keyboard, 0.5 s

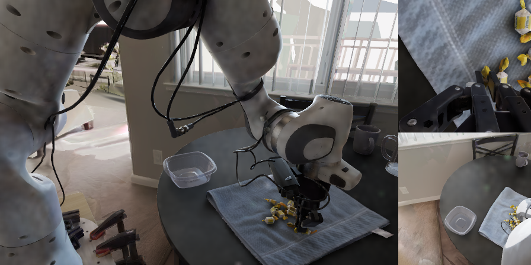R 272 494 523, -3 100 0, 4 0 100, 14. Camera 531, 1 41 91, 100 -2 0

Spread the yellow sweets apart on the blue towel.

> f5 x14
